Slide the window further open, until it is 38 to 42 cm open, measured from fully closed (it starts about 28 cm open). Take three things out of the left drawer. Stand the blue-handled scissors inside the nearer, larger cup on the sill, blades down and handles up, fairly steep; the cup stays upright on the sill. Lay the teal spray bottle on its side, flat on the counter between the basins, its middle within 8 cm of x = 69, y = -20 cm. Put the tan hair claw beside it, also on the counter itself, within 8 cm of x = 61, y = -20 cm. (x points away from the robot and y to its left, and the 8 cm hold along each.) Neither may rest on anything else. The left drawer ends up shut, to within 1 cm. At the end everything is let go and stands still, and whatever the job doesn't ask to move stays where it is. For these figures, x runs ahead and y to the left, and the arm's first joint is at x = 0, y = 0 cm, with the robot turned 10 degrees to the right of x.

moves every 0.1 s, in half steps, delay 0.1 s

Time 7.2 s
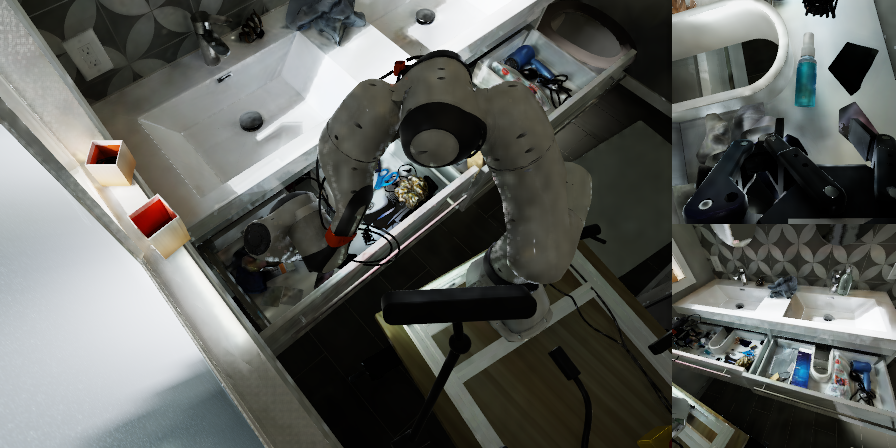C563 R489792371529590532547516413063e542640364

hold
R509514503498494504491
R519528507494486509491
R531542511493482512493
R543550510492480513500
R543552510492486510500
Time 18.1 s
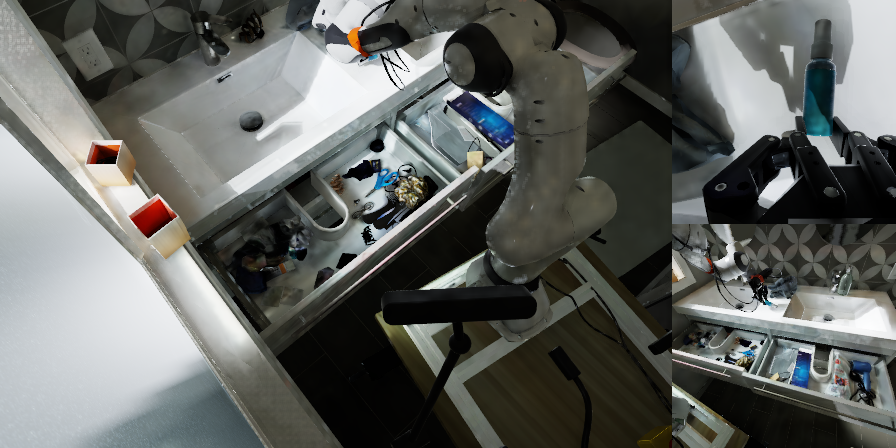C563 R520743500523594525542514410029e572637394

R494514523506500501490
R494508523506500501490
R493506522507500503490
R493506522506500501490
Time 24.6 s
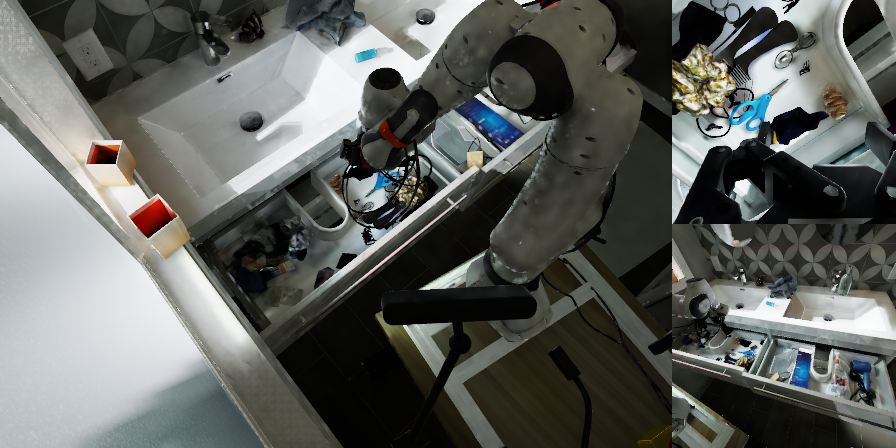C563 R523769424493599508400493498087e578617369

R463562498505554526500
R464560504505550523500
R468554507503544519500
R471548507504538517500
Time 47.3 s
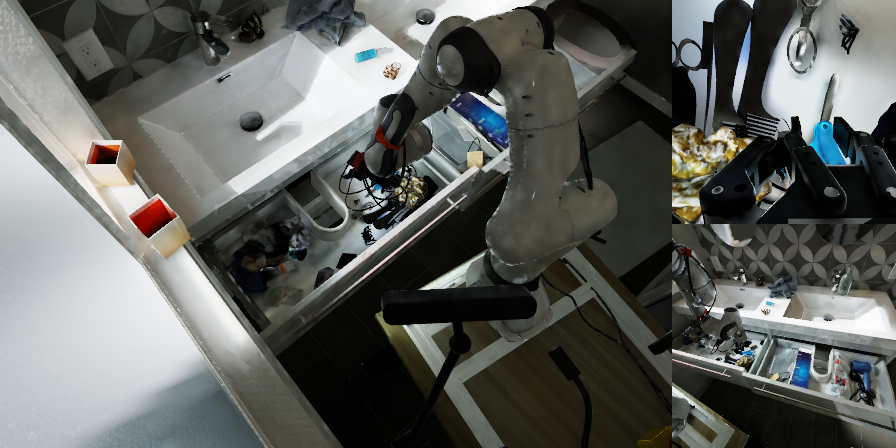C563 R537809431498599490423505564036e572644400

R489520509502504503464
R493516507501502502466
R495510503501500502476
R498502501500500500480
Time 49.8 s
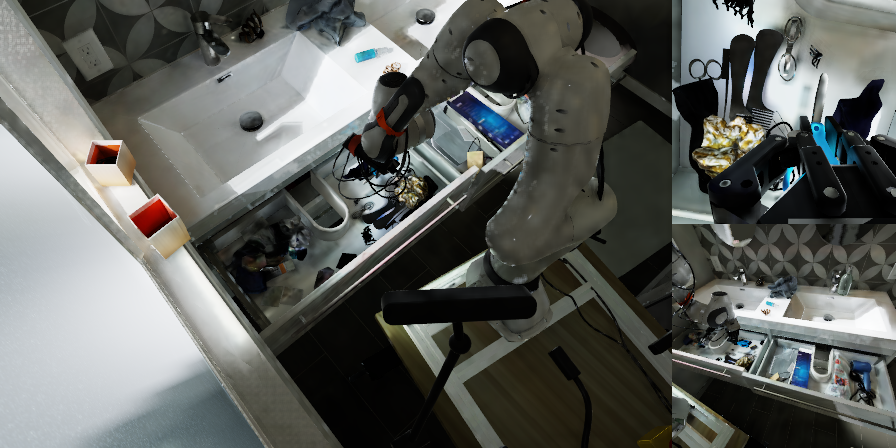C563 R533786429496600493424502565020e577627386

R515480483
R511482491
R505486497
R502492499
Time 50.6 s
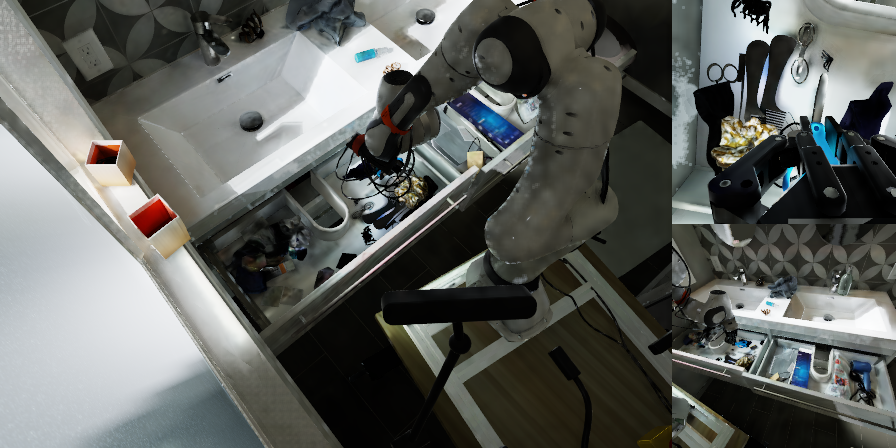C563 R535783426497600491424503565020e580624383

R498506504
R498506504
R498506504
R498506504
R498506504
R505466511503506498490
R512428518504510495490
R519384528506514494490
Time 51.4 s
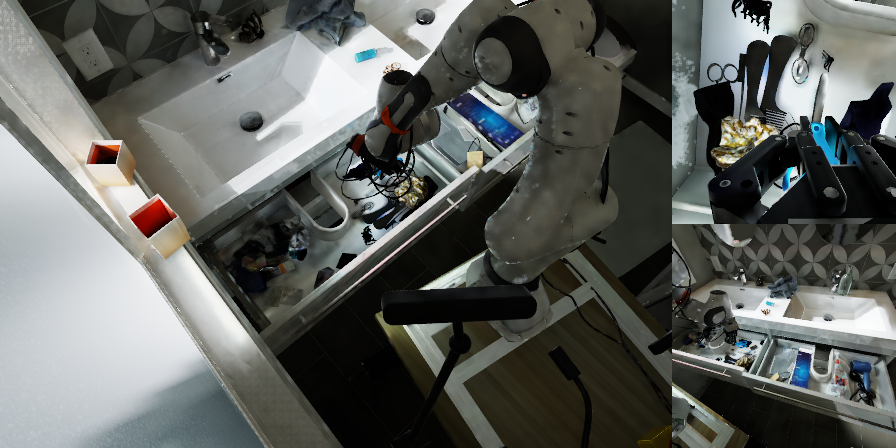C563 R535783426497600491424503565020e580623382

R523350535507518493490
R519334543509518492490
R514332546509516492490
R500344555507512496490
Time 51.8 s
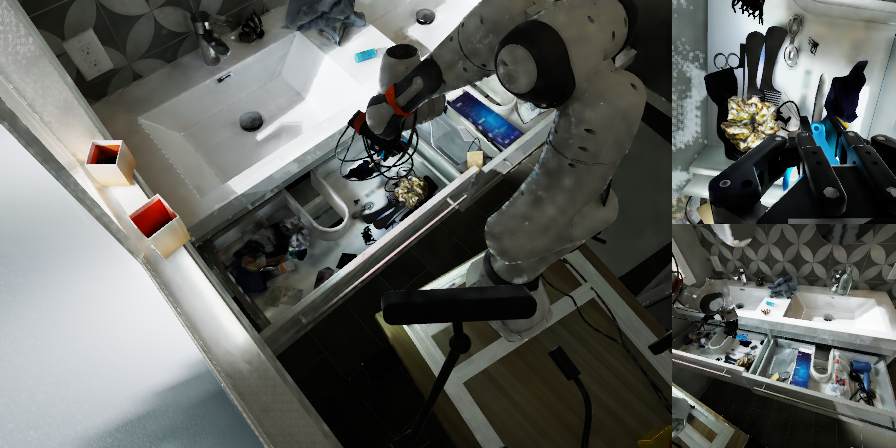C563 R536765433498600493427503569020e585617372

R491358566504508495490
R473384583501504497490
R459404594499498498490
R450436598497492499490
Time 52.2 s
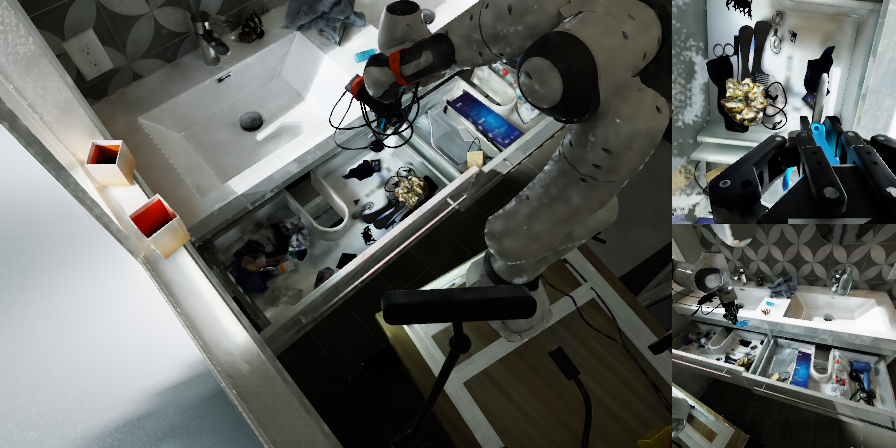C563 R534744442499600495429502570020e588613363

R446462596496488501490
R449484589493488500490
R451512585493486500490
R450532584493486500490
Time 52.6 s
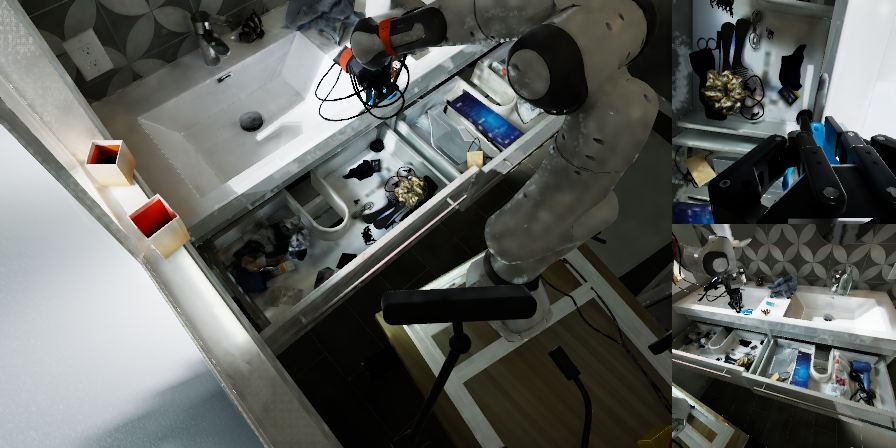C563 R526736453497600494425502566020e586615369

R465548564494490499490
R481556544496494498490
R493548526
R498534518
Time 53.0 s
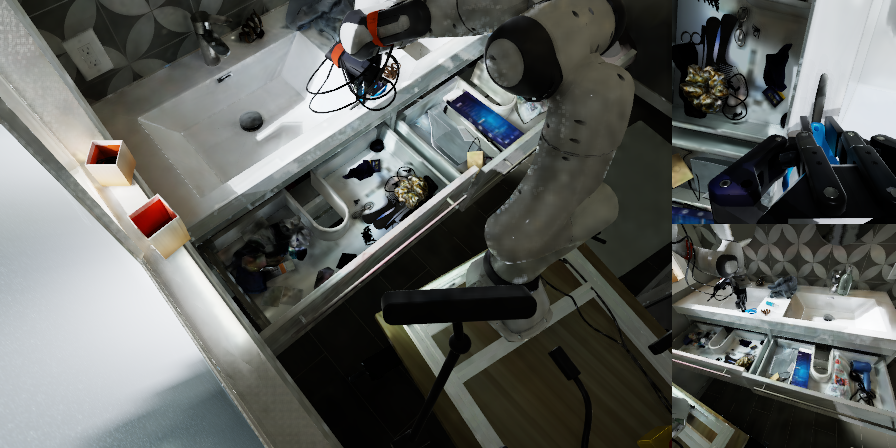C563 R521742460496599490422503562019e582621379

R500520519
R500512519
R502508518
R502506518506500498490
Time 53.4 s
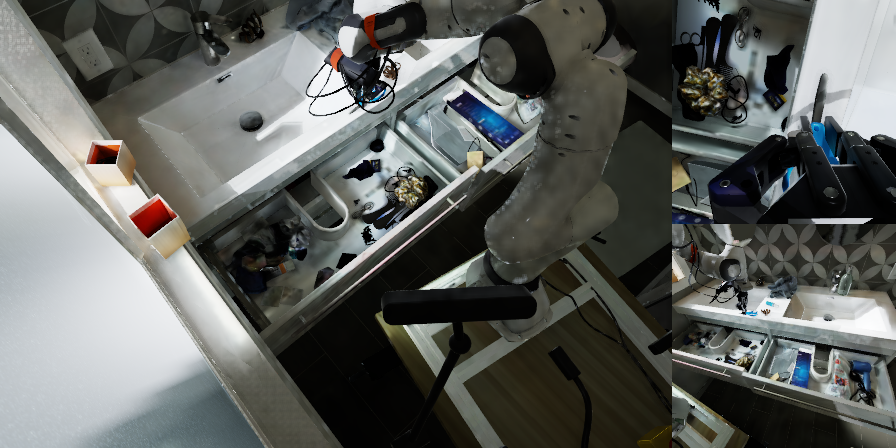C563 R520746460496599488421504562019e581622381

R502506518506500498516
R502506518506500498516
R502506518506500498516
R502506518506500498509
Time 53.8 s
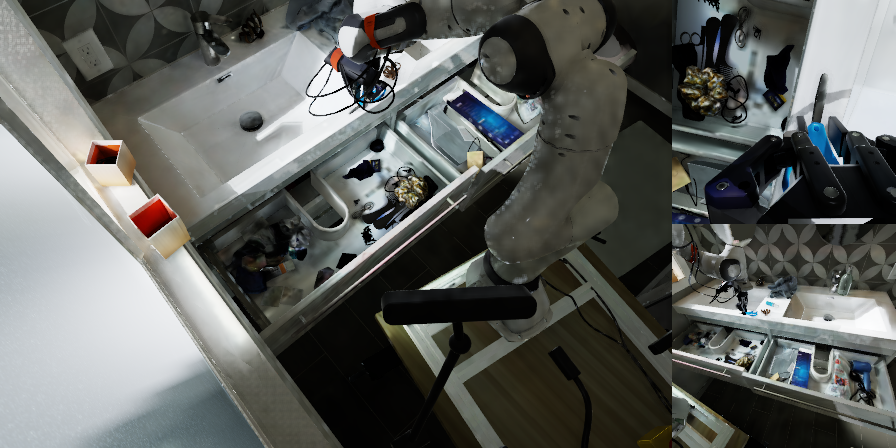C563 R520746460496599489421504562031e581622382

R503506515
R502504511
R502502506
hold
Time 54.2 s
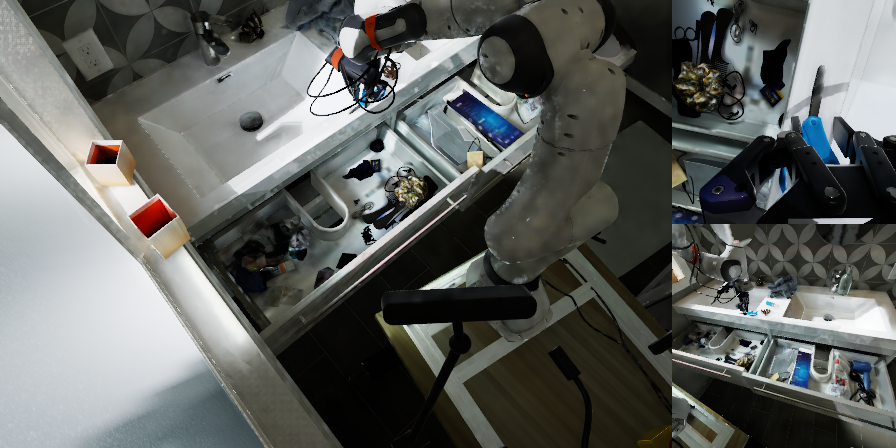C563 R521746462496599490422503562035e581623382

hold
hold
hold
R504476507499502498540
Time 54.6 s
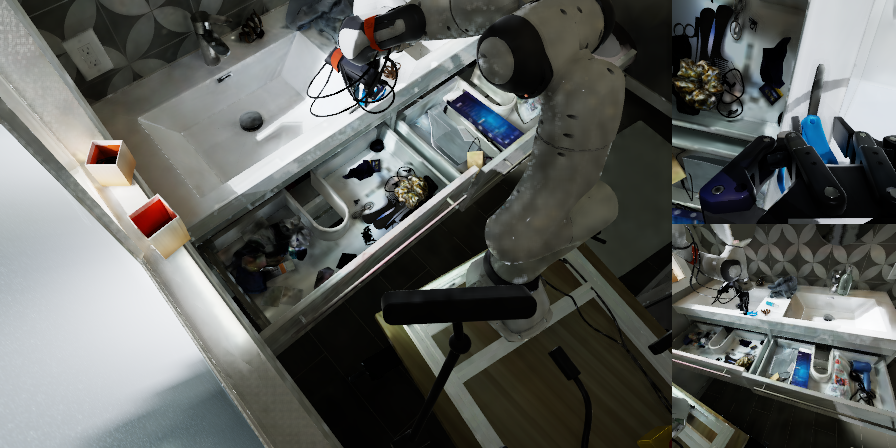C563 R521746463497600491421503561035e581623382

R512454514499504498540
R525446527499508498540
R537446531496510498534
R542452527496510498525
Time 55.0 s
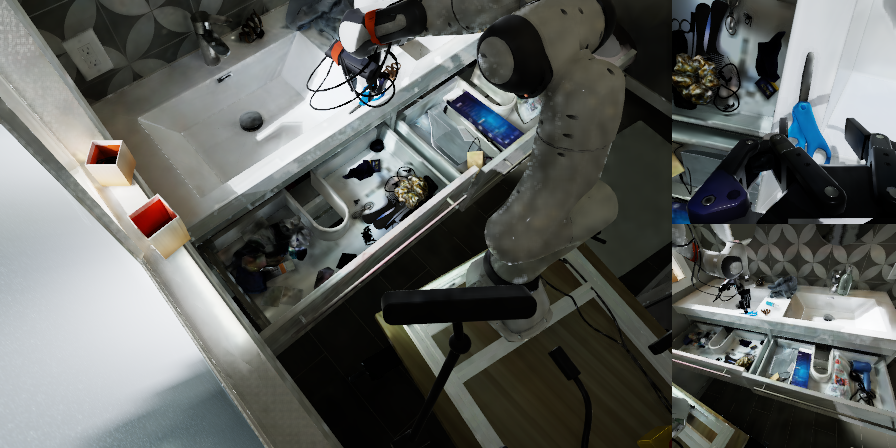C563 R522742467497600493422502562061e581623382

R534466511494508499515
R530474506494506499506
R526478502494506499500
R526478502493506500500
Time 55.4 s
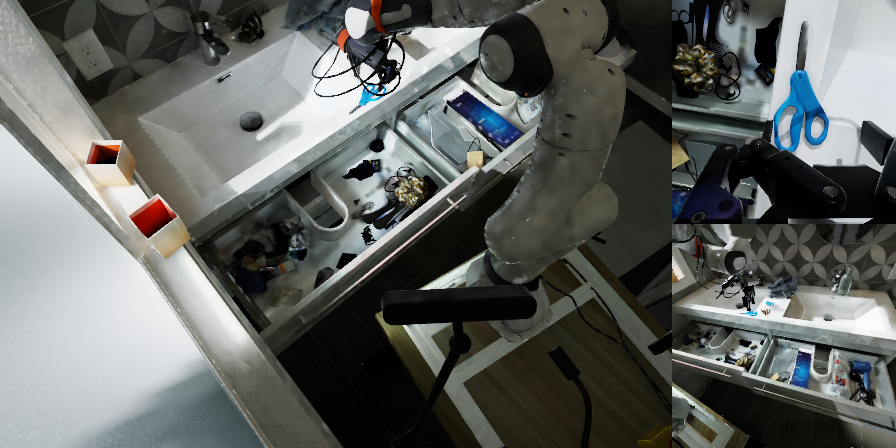C563 R526739472497600494424502565081e582623382

R526480502493506500500
R523482502493506500500
R520484501493506500500
R519484500493506500500
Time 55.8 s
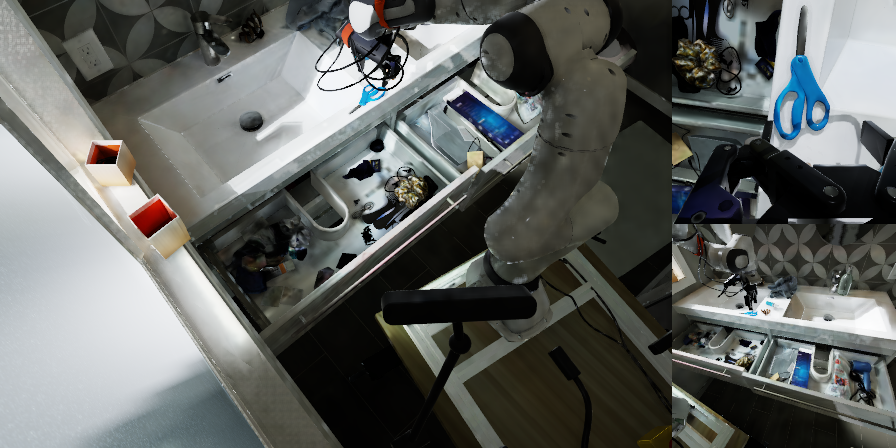C563 R528737474497600494426502567082e583623383

R517486501493506500500
R514488496493504500500
R510492493493504500500
R505494489493502500500
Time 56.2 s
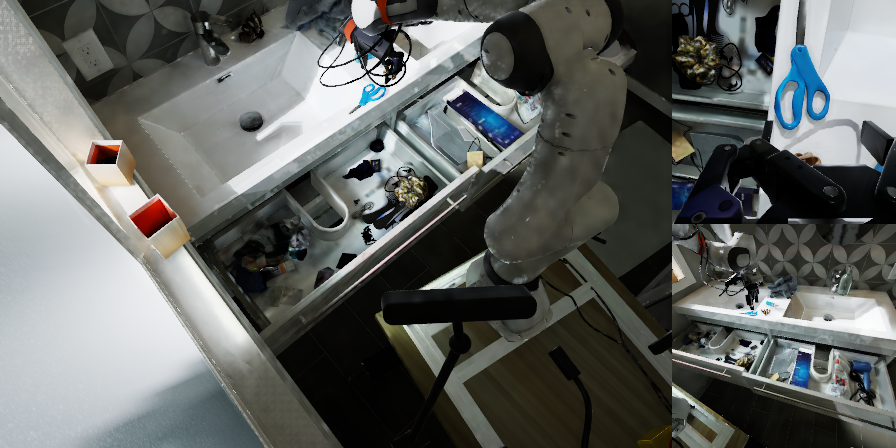C563 R530736476497600494427502568082e583623383

R505494489494502502500
R505496489494502502500
R505496489494502502500
R504496488494502502500
R501494490494502502500
R494496492
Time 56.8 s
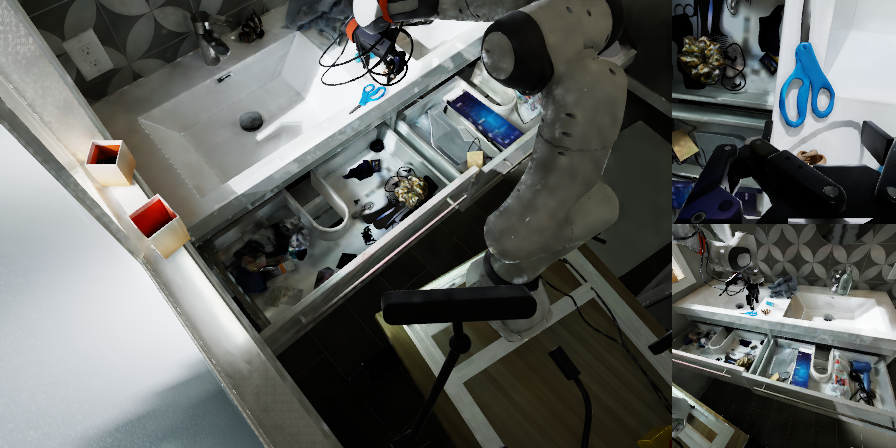C563 R532736476498600492427504568082e584623383

R494496494
R493498497
R496500498
hold
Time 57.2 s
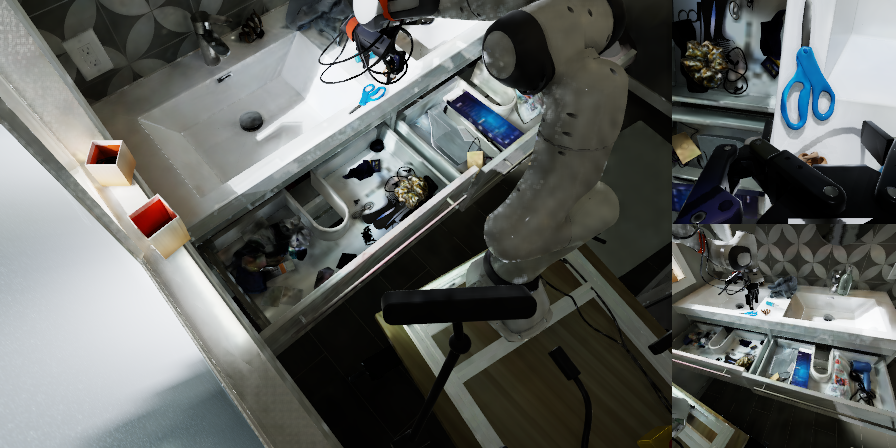C563 R531735475497600491427504569082e584623383

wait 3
R498512494500506500500
R495524489500510500500
R493536486500512500500
R493544486503512501500
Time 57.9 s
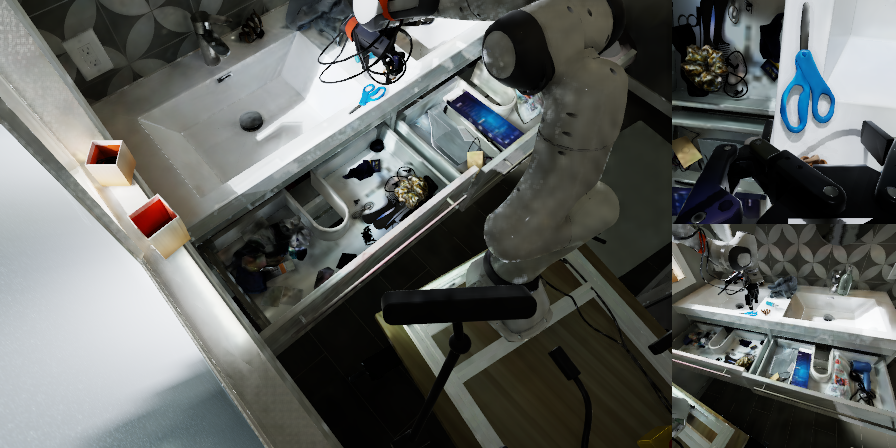C563 R531736474496599490429505570082e584623383

R492548488504510499500
R493548493506508501500
R495546496506504501500
R494542499506504501500
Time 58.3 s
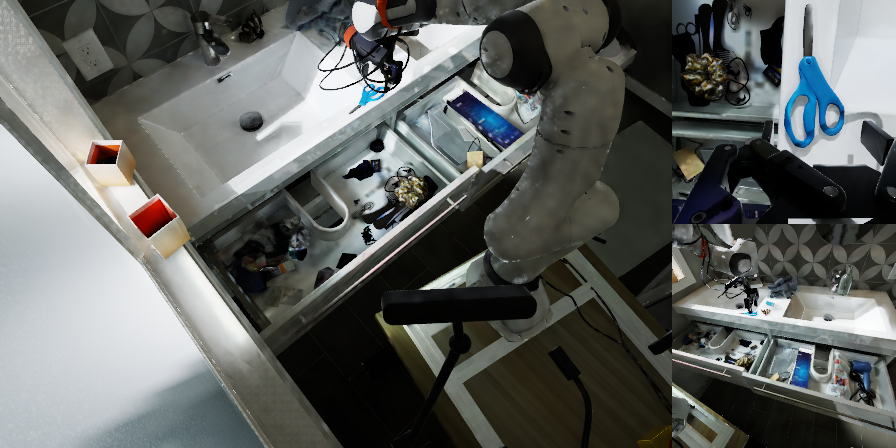C563 R530742472496599489432506573082e583624385

R494536499506502501500
R493532500507502500500
R494526502507502500500
R493522500507502500500
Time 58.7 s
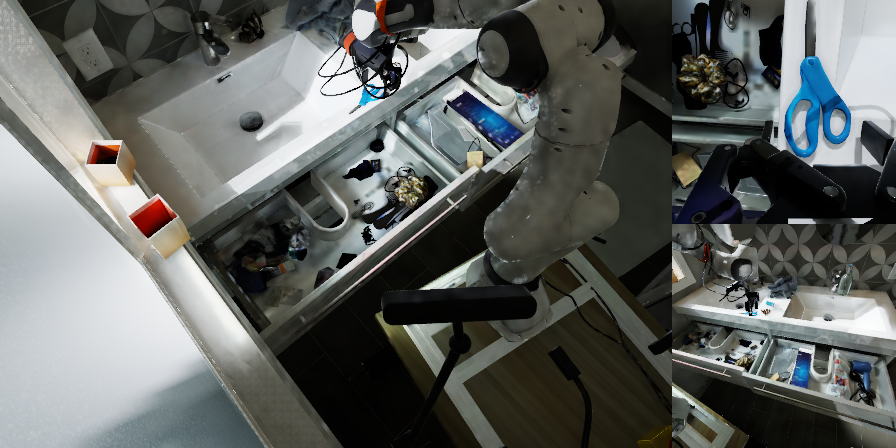C563 R530746472496599489432506573082e583625386

R496516501507502500500
R496512501507502500500
R496510501507502500500
R496510501507502500500
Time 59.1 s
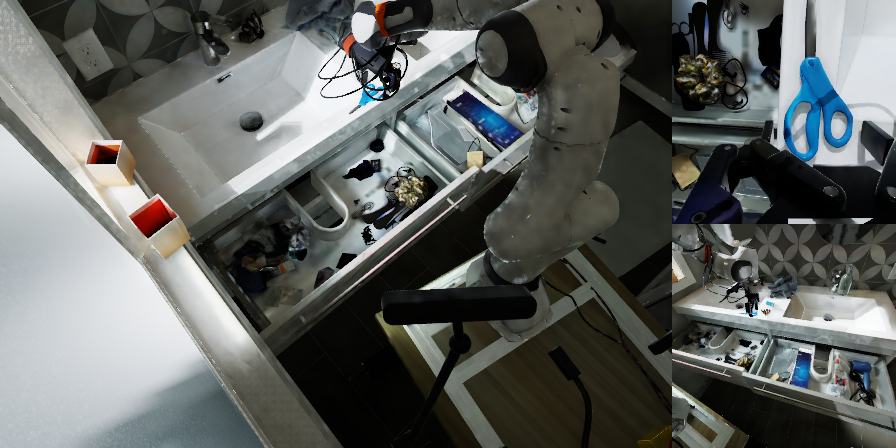C563 R530747472496599489432506573082e582625386

R496510501507502500460
R497508499504502499460
R502504499503500498460
R506506494501500497460
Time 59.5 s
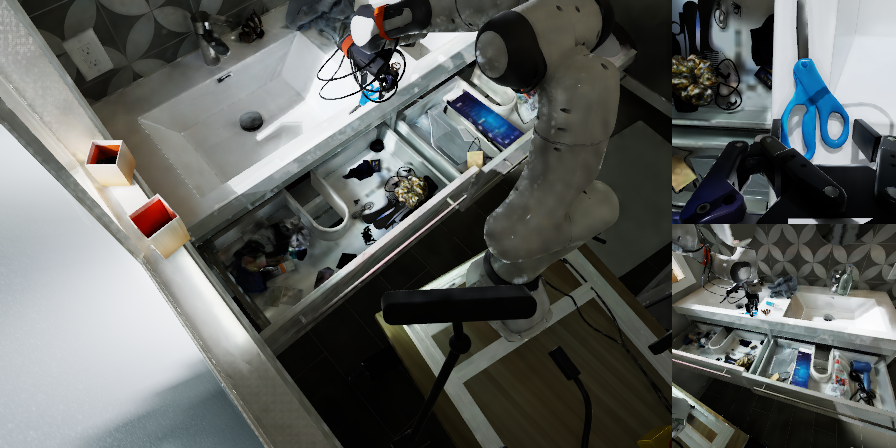C563 R528748473495600492433502574066e582625386

R511508491498500497460
R511508491498500497460
R510508493499500498460
R510508493
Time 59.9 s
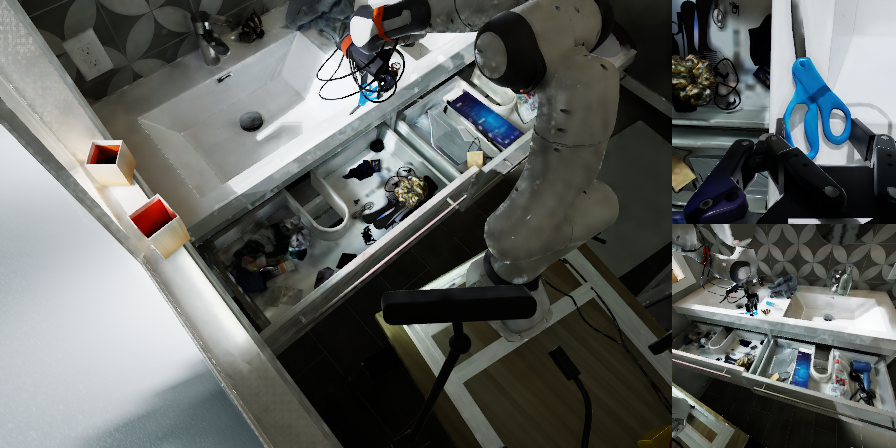C563 R528747473495600492433502574062e582625386

R510508493
R510508493
R508508494
R508486494
R508464497
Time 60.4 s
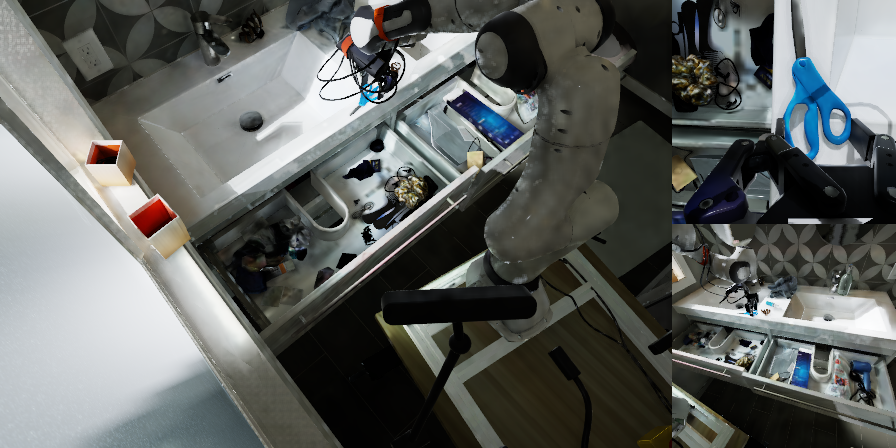C563 R529747472495600493433502574062e582625385

R507422500
R507380503
R504336509
R499358510
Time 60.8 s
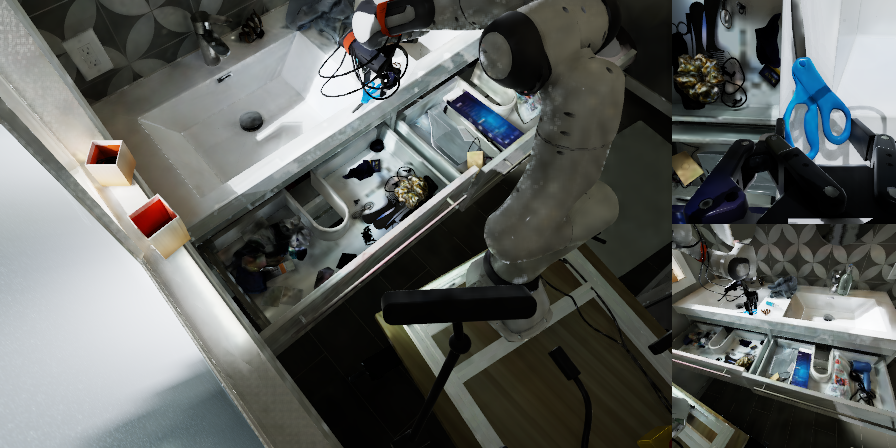C563 R530742472496600492433503574062e583623383

R499348513
R497394509
R495428511
R494456509
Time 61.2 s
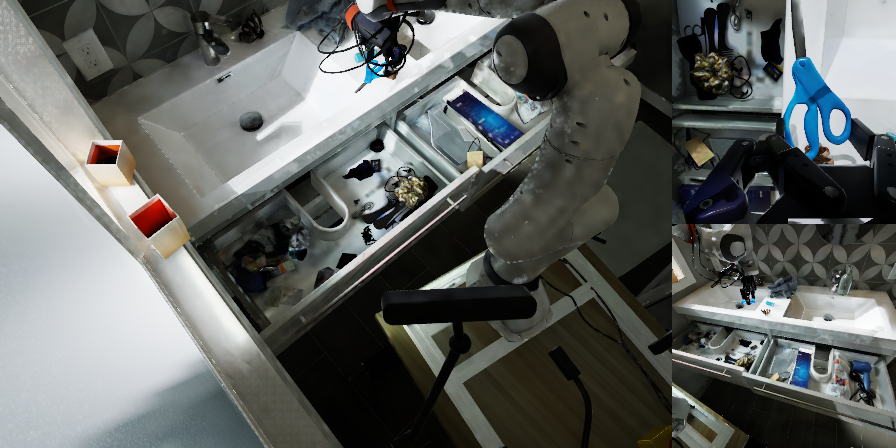C563 R531724472496600493433503574062e586619377

R494472509
R492478510
R494484509
R494492506
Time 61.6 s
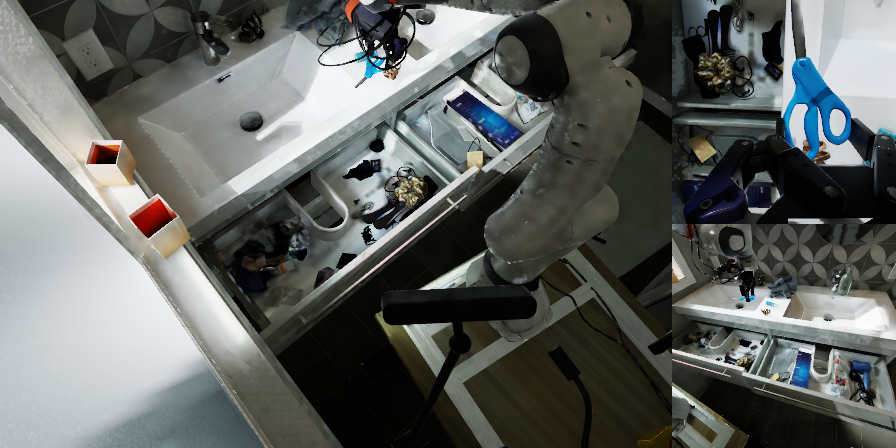C563 R531720473496600492433503574062e586618376

R496500505
R498504504
R499506503
R501504502
